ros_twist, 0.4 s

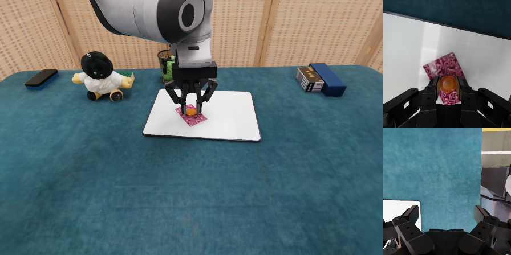R 337 -255 310, 2 1 -100, -100 0 -2, 85. L 564 18 31, 0 1 -100, -16 99 0, 27. Camera 107 -14 368, 75 5 -66, 6 -100 -1

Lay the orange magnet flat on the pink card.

right_twist: {linear: {x: 0.000, y: 0.000, z: 0.000}, angular: {x: 0.00, y: 0.00, z: 0.00}}
right_gripper: {position: 0.085}
left_twist: {linear: {x: 0.003, y: 0.000, z: -0.002}, angular: {x: 0.00, y: 0.00, z: 0.00}}
left_gripper: {position: 0.028}
